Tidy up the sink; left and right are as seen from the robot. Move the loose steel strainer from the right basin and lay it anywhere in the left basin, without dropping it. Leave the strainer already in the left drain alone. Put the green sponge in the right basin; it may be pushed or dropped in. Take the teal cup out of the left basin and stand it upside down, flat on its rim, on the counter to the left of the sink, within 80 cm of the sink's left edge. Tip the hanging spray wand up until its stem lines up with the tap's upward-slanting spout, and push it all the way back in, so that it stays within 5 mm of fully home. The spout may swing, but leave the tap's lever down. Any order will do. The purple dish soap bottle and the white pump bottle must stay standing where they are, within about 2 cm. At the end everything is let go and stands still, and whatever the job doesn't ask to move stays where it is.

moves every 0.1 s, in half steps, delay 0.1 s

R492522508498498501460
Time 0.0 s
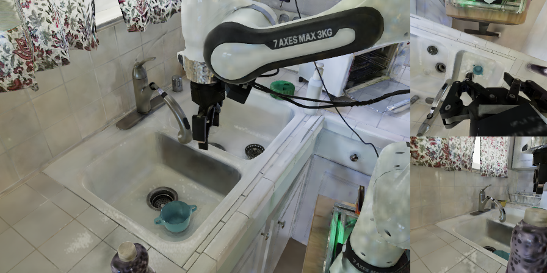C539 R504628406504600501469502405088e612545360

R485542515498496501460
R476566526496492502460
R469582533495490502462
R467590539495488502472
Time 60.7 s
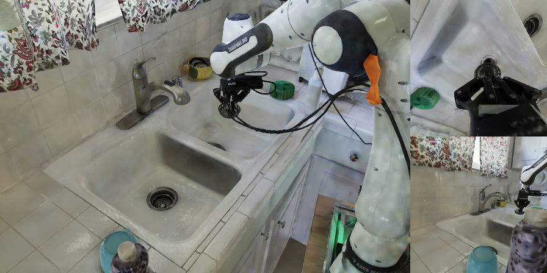C539 R525672504499600510402500482011e576558401

R498504505
R496504506
R496504506
R496504506
R496504506
R496504506
R496502506
R496500506
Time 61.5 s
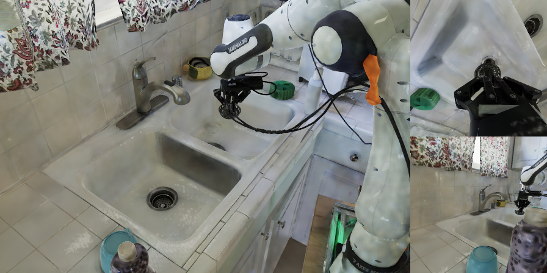C539 R525672504499600510402501482011e576558401

R496498506
R498498505
hold
hold
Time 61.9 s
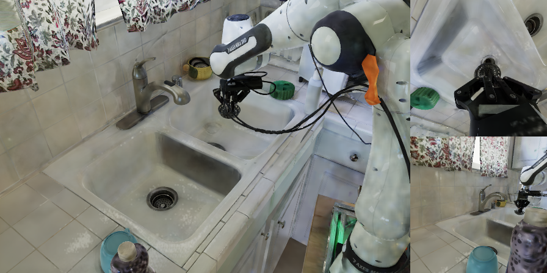C539 R524672504499600510402501482011e576558401

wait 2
R494498476501502502490
R489498455501506502490
R483494427501510502490
R481490401501512502490
R481484388501512502490
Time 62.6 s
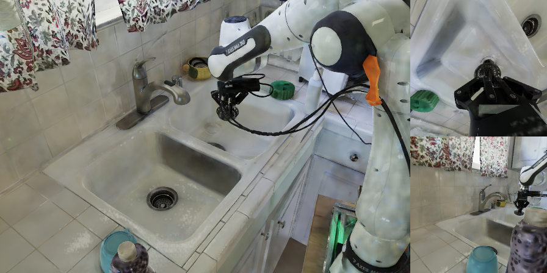C539 R522673500500600509401501485011e576557399

R489484406503510503490
R494482407503510503490
R495484404503512503490
R493486394502512504490
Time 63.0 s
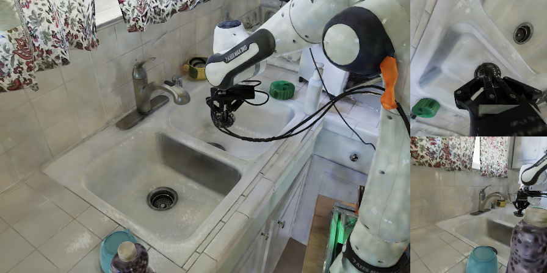C539 R518672488501600509401502489011e578554393

R494488411502510504490
R488490409502510504490
R484492409503512503490
R478494400503514503490
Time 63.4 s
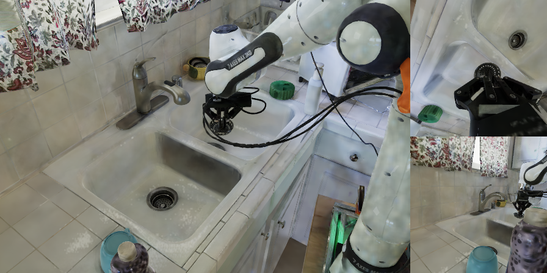C539 R516671477501600509400502494011e581551388

R484496420502510504490
R480498419502512504490
R476500421502514504490
R467504414503516503490
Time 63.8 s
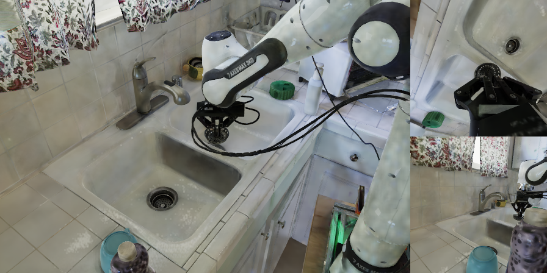C539 R511671466502600509400502500011e582549384

R474502431503510503490
R469508430502512504490
R463512431502514504490
R456516425502516504490
